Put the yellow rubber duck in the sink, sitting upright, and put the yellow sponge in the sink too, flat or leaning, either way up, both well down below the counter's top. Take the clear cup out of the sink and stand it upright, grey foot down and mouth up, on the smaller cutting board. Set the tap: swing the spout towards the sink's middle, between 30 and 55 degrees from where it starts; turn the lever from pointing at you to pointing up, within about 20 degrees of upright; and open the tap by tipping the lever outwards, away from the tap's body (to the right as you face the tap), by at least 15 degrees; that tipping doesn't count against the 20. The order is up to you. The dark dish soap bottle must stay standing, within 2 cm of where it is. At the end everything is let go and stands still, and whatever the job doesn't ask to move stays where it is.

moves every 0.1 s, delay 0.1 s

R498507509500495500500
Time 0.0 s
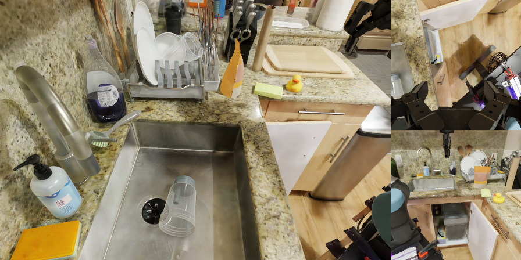C543 R600550370499600499598501481085

R496514518500489500500
R492528534500480500500
R489537544500474500500
R487545552499470499500
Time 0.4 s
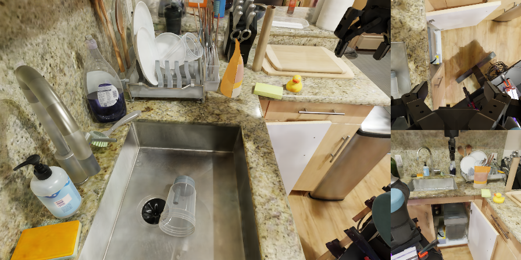C543 R597558381499600500600501503085

R487546553499470499500
R487547553499471499500
R487546554500471500500
R487546554500470500500
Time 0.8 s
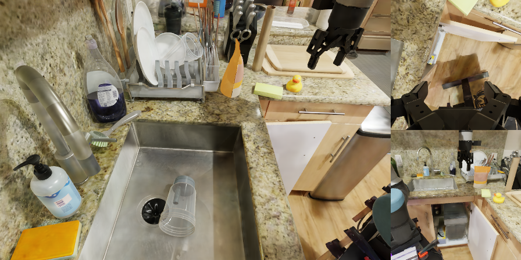C543 R593574401500600500592500539085

R487545554500468500500
R486545553499468500500
R486545554499468500500
R486545554500470500500
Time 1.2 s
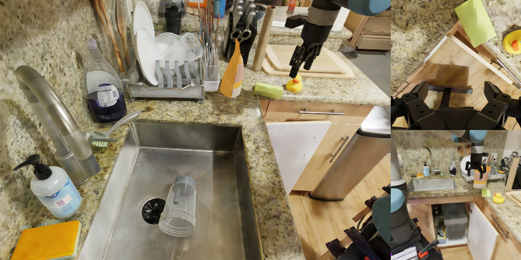C543 R588590421500600500569500573085

R487545554500470500500
R488540547500474500500
R489536542499477500500
R492526530500484500500
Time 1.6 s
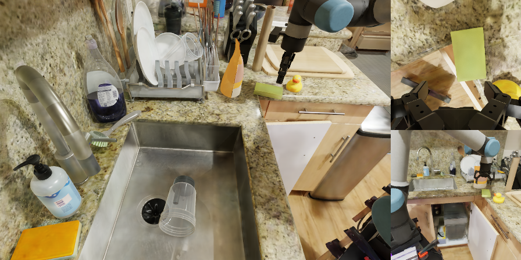C543 R584605440500600500540500591085

R494521523500488500500
R497511510500494500500
R498506504
R499502499
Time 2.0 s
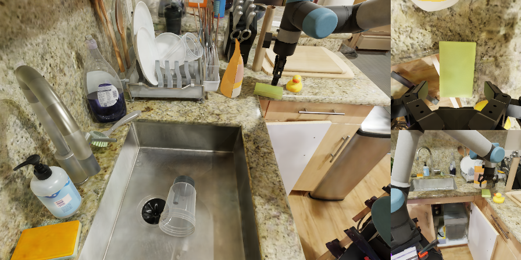C543 R582609446500600500531500595085

hold
R500502499
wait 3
R498507501500501500500
R495513503500502500500
R493523504500503500500
R493528504
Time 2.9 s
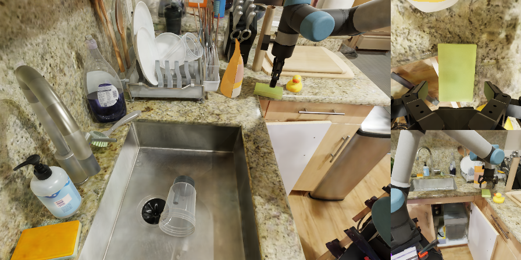C543 R581614447500600500532500595085

R496526502
R498521500
R500516499
R500514500
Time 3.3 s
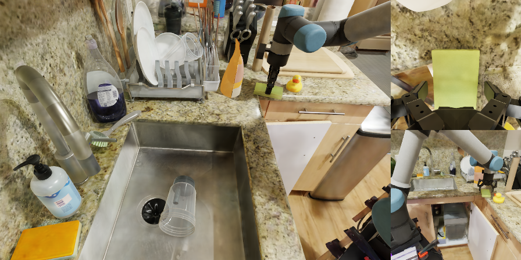C543 R580622447500600500533500594085

R500508500500501500460
R500503499500501500460
R500499499500501500460
R500498499500500500460
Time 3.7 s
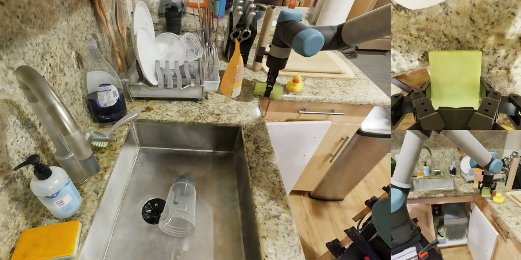C543 R580624447500600500534500594055

R500498499499500500460
R500497499500500500460
R500498499500500500460
hold
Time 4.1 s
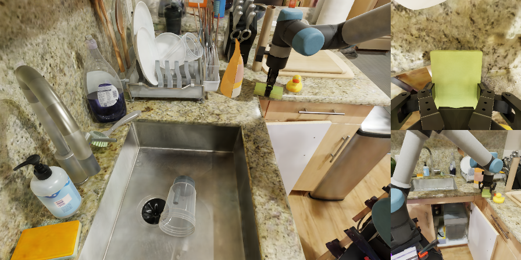C543 R580624447500600500533500594055

R500498500
R500498500
R500498500
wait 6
R500486498
R500472496
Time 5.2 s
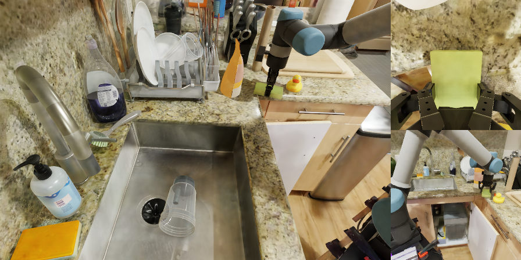C543 R580622447500600500533500594055

R497457480500496500490
R494452465500493500490
R489451450500490500490
R485453446500489500490
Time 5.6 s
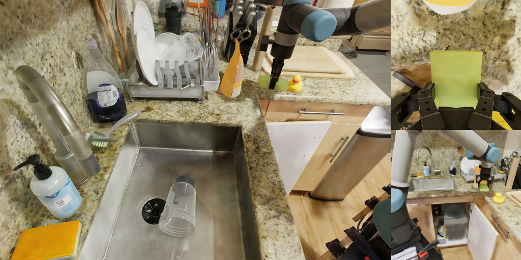C543 R578606436500600500527500596055

R477459442500488500490
R473464442500488500490
R465472442500486500490
R461477443500484500490
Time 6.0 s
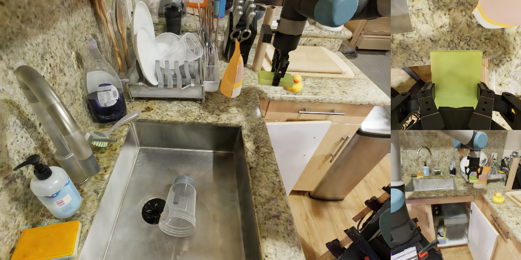C543 R568592415500600500512500599055

R454485444500483500490
R452491445500483500490
R448499448500483500490
R446504451500483500490
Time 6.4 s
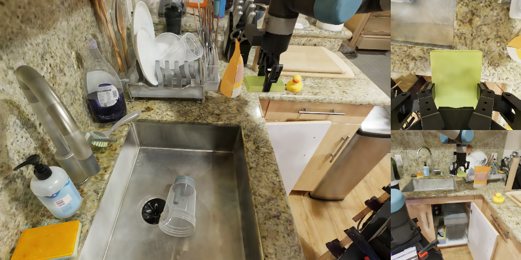C543 R550587394500600500490500599055

R445515454500482499490
R445523457500481499490
R450538464500480500490
R455548470500480500490
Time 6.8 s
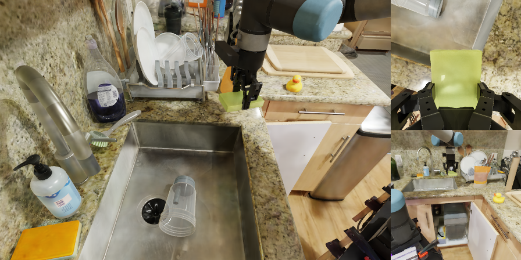C543 R530594378500600500467500594055

R466562481500481500490
R473570488500482499490
R485575498499484500490
R490577502499485500490
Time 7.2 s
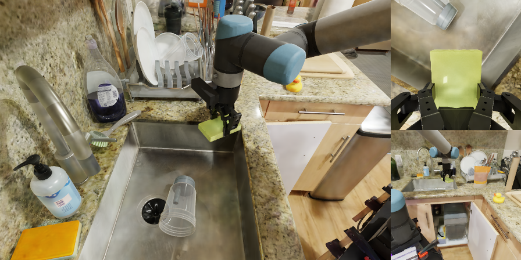C543 R519618373500600500446500584055

R497577507499486500490
R499577508500486499490
R502569507500491499490
R502563504500495499490
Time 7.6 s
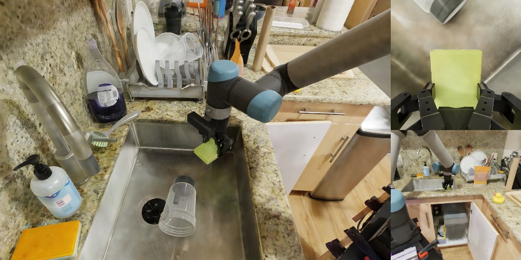C543 R518644376500600500432499574055

R502548502
R502539501
R502528500
R502526500
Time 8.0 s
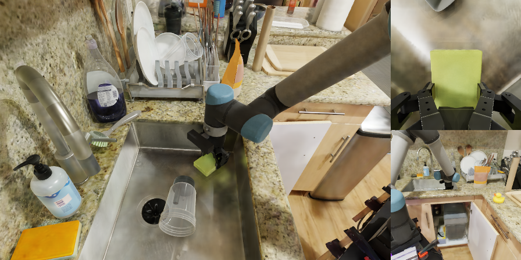C543 R518658376500600501432499573055

R502516500499500500530
R502510500499500500530
R501504500499500500530
R501504500500500499522
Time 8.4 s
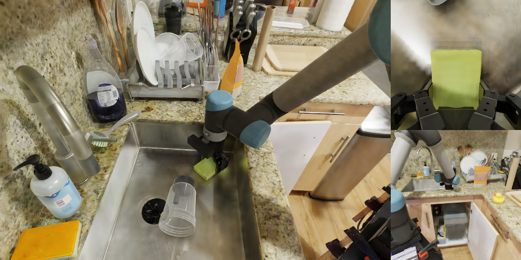C543 R518661376500600500432500573075

R501504500500500499509
R501504500
R500502500
hold
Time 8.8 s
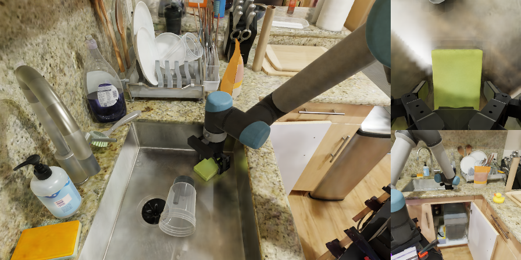C543 R519662376500600500432500573085

hold
R500490500
R500479500
R494466494502493499500
R488461487504487497500
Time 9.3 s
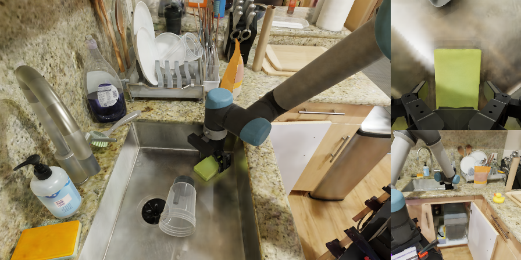C543 R519657376501600500431501572085

R475461472507478495500
R467464462508474495500
R462470456510470495500
R463474457510469496500
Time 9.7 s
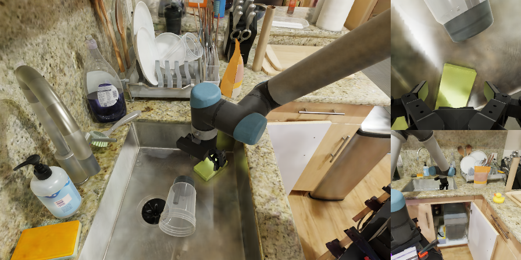C543 R508644363506599510412501547085

R466480461510472497500
R468483464508476498500
R476488474506484499500
R482492480505488500500
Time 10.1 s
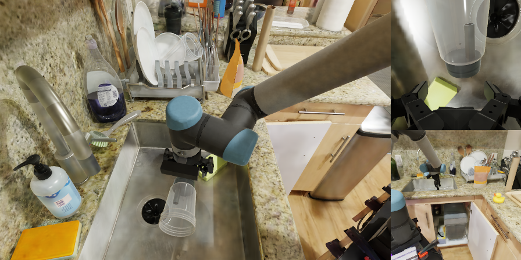C543 R496639350504597523401501517085

R492496490503494500500
R496498496501497500500
hold
hold
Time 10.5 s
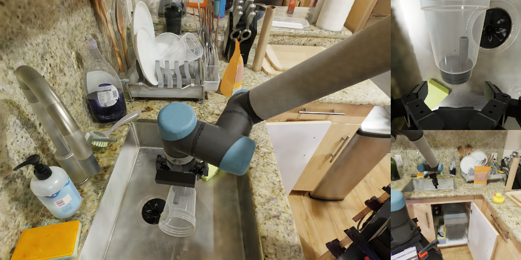C543 R494638348503597525401500512085

hold
hold
R500509500
R500518500
R501533502500499500500
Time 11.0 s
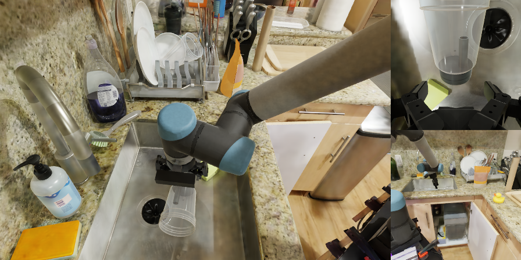C543 R494641348503597525401500512085

R501541504
R502538505
R502529505
R502519504
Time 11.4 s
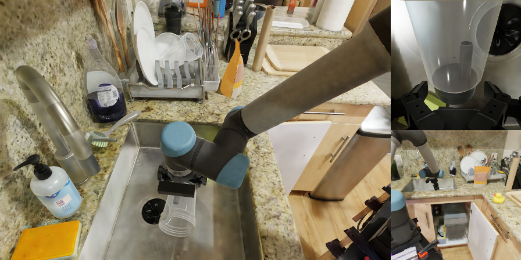C543 R494653350503597525401500511085

R501517504
R501510502
R501505501
R501500500500499500460
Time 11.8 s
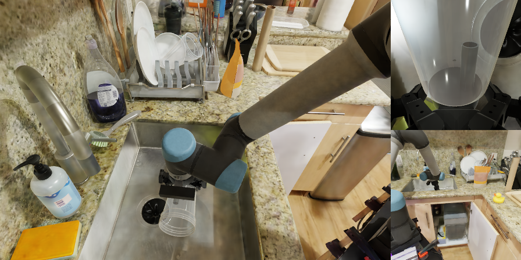C543 R495657350503597525401500511085

R501500500500499500460
R500499500500500500460
R500498500500501500460
R500498500500500500460
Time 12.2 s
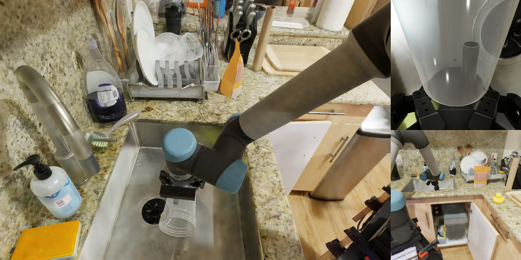C543 R495658350503597525401500511064

R500498500500500500460
R499498500500500500460
R500498500
R499498500
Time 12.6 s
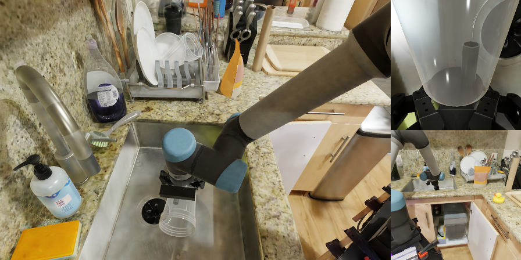C543 R495657350503597525401501511064

R500498500
R499498500
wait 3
R500486500
R501472501
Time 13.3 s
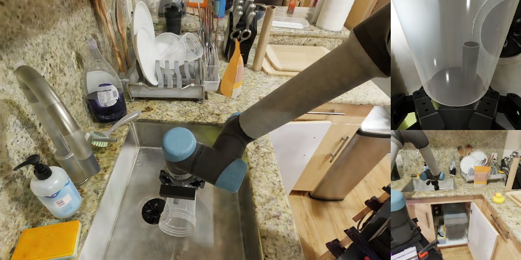C543 R495656350503597525401501511064

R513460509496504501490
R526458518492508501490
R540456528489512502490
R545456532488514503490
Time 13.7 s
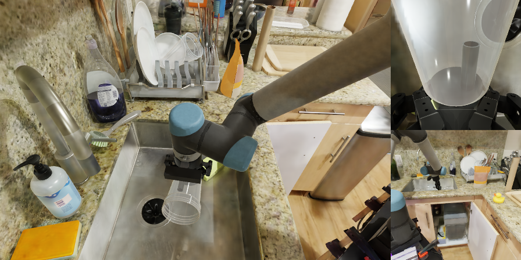C543 R501643355504598518401500517064

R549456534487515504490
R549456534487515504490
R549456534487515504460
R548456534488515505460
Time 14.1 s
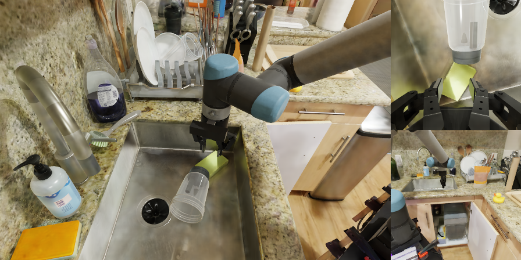C543 R520624368500600500407500538026

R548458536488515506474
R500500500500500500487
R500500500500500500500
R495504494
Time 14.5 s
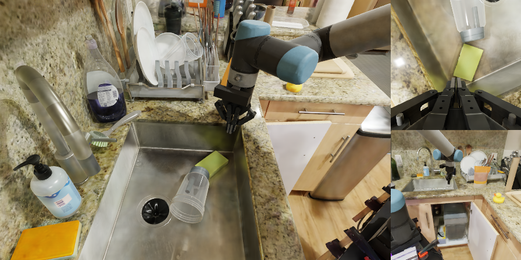C543 R526619372498600495410500543001

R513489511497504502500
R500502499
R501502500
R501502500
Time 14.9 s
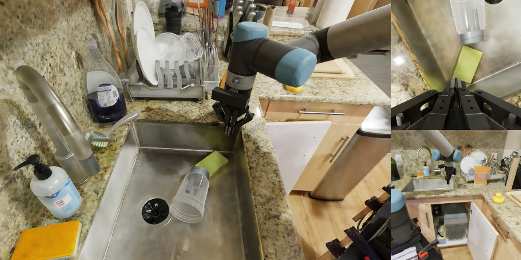C543 R529616375495600493411499546001

R500502500
R500502500
R495507495502499499514
R489511490504498498507
R477521479508495495532
R469528472512493494520
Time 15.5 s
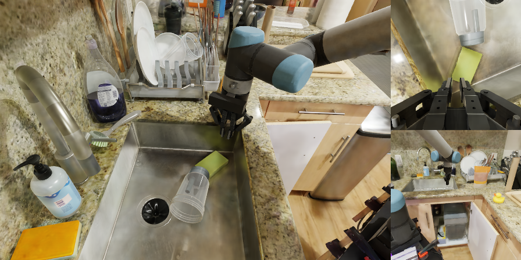C543 R525619372498600497410499544009

R462535467516490492540
R461536467518490492540
R466533470515491493540
R471528475512494496533
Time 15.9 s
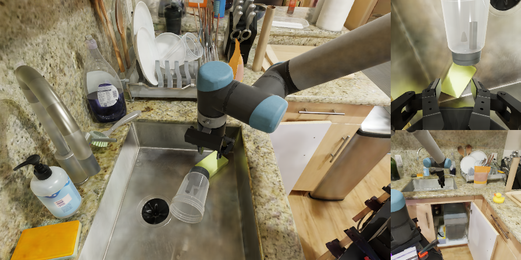C543 R511632360507598518405501533059

R480520483507496498525
R485515487505497499513
R493507494502499499506
R496503497
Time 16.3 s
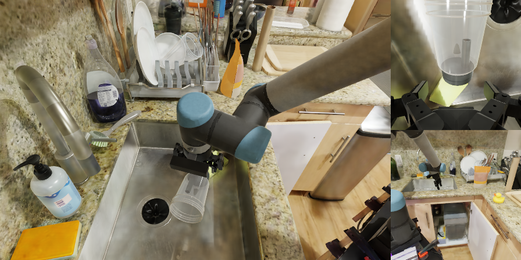C543 R506637355508596526404500528085

hold
hold
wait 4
R500510503
R501519505
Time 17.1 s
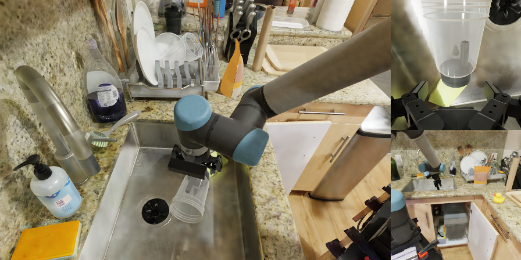C543 R505638355508596526404500529085

R502534509
R504542512499500501500
R504539511
R504530508
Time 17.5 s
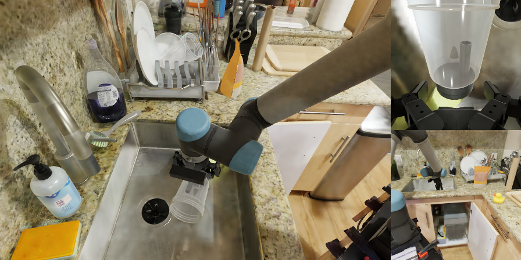C543 R506651359507597525404500529085

R503520505
R503518505
R502510503
R502505501
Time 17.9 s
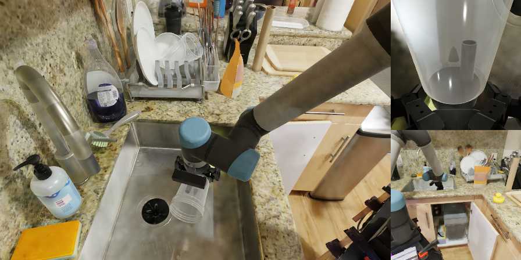C543 R507658360507597525404500529085

R501500500500500500460
R501500500500500500460
R501499500500500500460
R501498500500500500460
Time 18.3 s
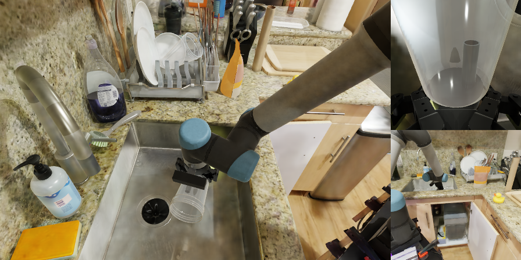C543 R507658360507597525404500529066

R500498499500500500460
R500498499500500500460
R500498500500500500460
R500498500
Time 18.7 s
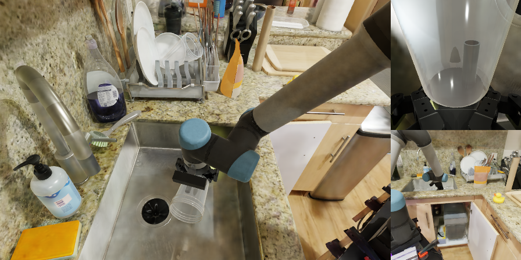C543 R507657360508597525404500529066

R500498500
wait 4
R500485500
R501471500
R510454504496504501490
R520448507493507503490
R531441513489512504490
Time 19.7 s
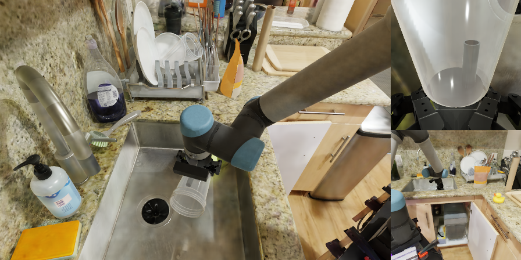C543 R510643361508598520406500533066

R536439517488513505490
R540439523486515506490
R541442526487515508490
R542446532487515508490
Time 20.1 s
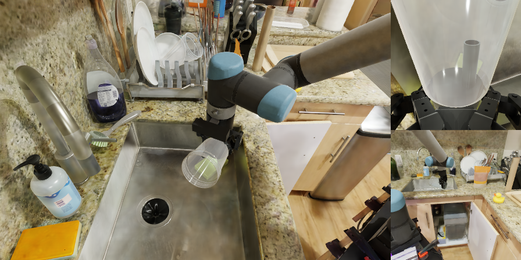C543 R524621368502600503413500549066

R543449536487515509490
R544454542487515509490
R544458545488515510490
R544463550489515510490
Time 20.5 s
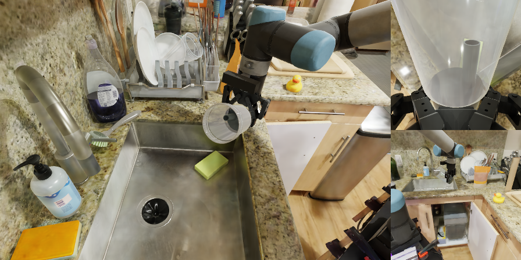C543 R538606380491599489423500563066

R543466553490514511490
R543471557490514511490
R543474559491514511490
R543477560491514511490
